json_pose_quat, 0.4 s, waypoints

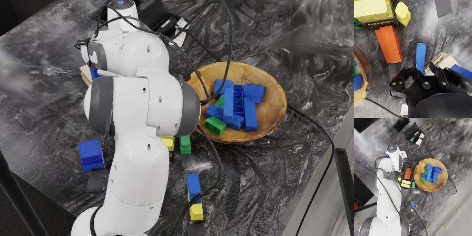R 539 305 71, 0 3 -100, -21 98 3, 49. Camera -258 -250 1070, 58 27 -77, 43 -90 0
{"arm": {"position": [0.539, 0.305, 0.071], "rotation": [0.000, 0.105, -0.994, -0.013], "gripper": 0.049}}

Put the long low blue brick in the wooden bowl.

{"arm": {"position": [0.544, 0.306, 0.035], "rotation": [0.000, 0.096, -0.995, 0.004]}}
